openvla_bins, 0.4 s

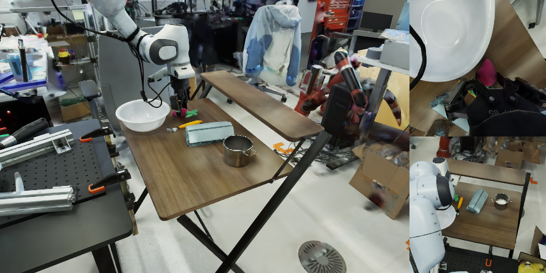R -97 -102 1087, 1 86 51, 33 -49 81, 56. Camera 520, 0 -85 -53

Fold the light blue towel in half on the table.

128 128 128 129 129 128 25
